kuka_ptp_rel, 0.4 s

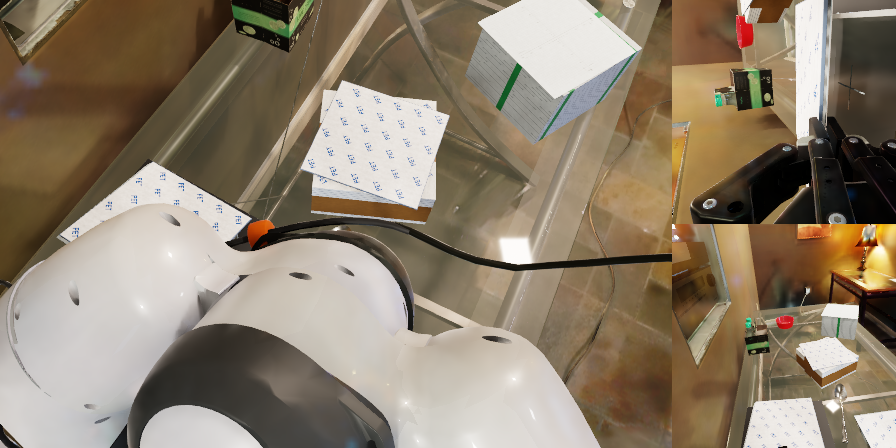R joints 29 59 48 -102 -102 70 59, 433 440 100, 82 -49 -30, -25 15 -96, 6. Camera 151 201 801, 45 -6 -89, -3 -100 6

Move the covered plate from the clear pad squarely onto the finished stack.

PTP_REL {A1 0.07, A2 -0.16, A3 -0.10, A4 -0.07, A5 0.18, A6 0.13, A7 0.03}
GRIP(0.0)
